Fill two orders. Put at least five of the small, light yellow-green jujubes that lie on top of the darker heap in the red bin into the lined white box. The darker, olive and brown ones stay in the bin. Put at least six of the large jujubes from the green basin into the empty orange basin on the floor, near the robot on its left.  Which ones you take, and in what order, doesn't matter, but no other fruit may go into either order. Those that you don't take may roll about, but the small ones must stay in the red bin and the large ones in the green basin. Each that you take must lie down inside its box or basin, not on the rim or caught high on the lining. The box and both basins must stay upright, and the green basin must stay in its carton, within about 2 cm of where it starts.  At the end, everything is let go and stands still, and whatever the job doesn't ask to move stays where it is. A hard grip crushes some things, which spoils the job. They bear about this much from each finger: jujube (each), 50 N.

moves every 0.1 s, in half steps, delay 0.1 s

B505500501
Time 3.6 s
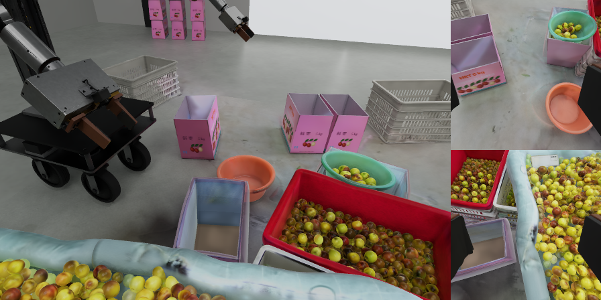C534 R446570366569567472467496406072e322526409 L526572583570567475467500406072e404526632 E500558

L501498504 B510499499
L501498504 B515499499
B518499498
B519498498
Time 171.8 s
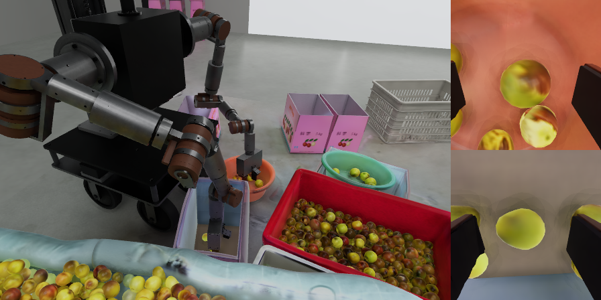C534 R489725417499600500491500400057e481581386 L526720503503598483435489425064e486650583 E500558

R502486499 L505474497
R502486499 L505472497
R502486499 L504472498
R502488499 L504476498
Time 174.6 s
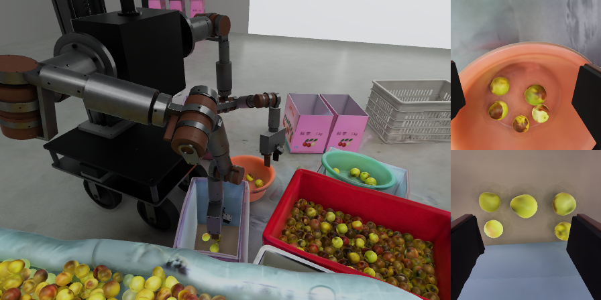C534 R489705418500600500492500400057e485562383 L550687499501598482436487424064e506647569 E500558

R500488500 L521482497
R500486500 L521482497
R502486499 L521480497e513494481
R502488499 L521480497500498500500e510494480
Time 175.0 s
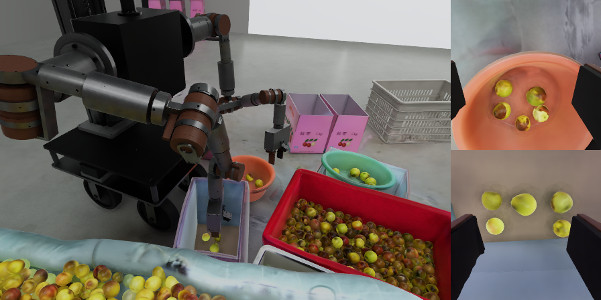C534 R489702418500600500492500400057e485560382 L554684499500598481436486424064e510645567 E500558

R500488500 L520482495
R500486500 L520482495
R502486499 L520480495
R502488499 L522480496
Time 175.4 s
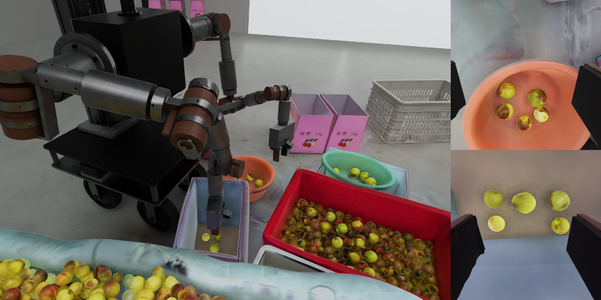C534 R489699418500600500492500400057e485557381 L558679498500598482437486424064e514644563 E500558

R500488500 L522482496
R500486500e500494487 L521482497
R502486499e499494485 L521480497500498500500
R501488502 L521480497
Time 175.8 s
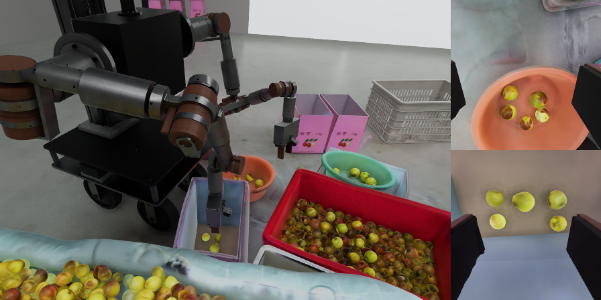C534 R489696417500600500492500400057e485555380 L563675497500598482437486423064e518642561 E500558

R501488502 L520482495
R502486499 L522484494499500503500
R502486499 L522484496
R502488499 L523482498
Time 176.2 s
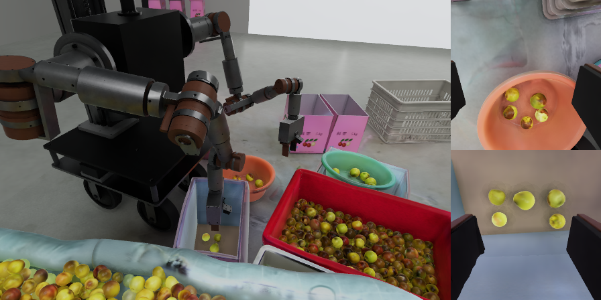C534 R489693418500600500492500400057e485553379 L567671496499598481438485423064e522639558 E500558

R500488500 L522482496
R500488500 L522482496e512490483
R502486499 L522484496e512490483
R502486499 L522484494
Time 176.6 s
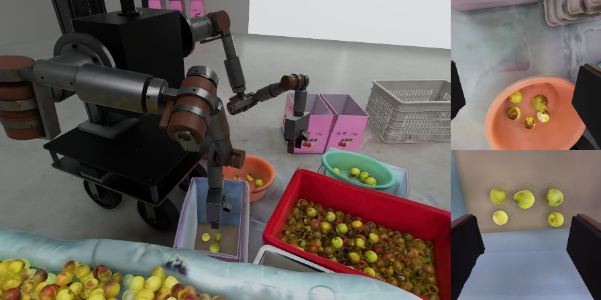C534 R489690418500600500492500400057e485550378 L572668496499598482438485423064e526637556 E500558

R502486499 L522484494
R500488500 L523486493500498500500
R500488500 L524486495
R500486500 L522484496
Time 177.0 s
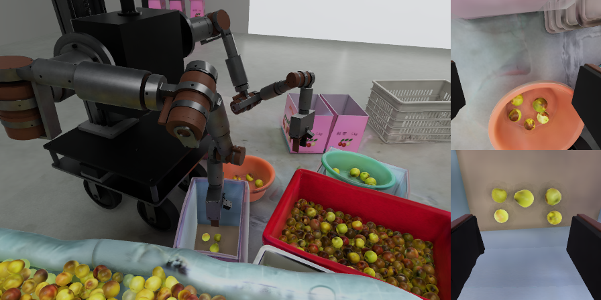C534 R489687417500600500492500400057e484548378 L577664495499598482438485423064e530634553 E500558

R502486499e498494487 L524486495498500501495
R502488499e498496487 L526490494498500501495
R501488502 L526490494
R500488500 L524488495
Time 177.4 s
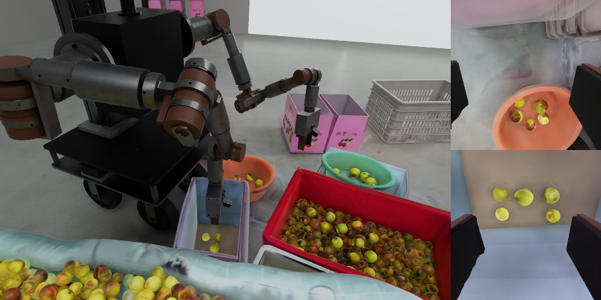C534 R489685417500600500492500400057e484546376 L582662494498598481439484423061e534630552 E500558

R502486499 L526488494501498502500
R502486499 L525490492
R500488500 L525492492
R500488500 L525496492
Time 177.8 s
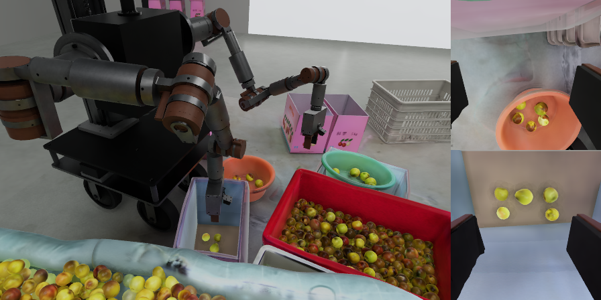C534 R489682417500600500492500400057e484544376 L586660493498598482440484422061e538627550 E500558

R500486500 L526496494
R500486500 L526496494
R502488499 L527496492
R502488499 L525496492
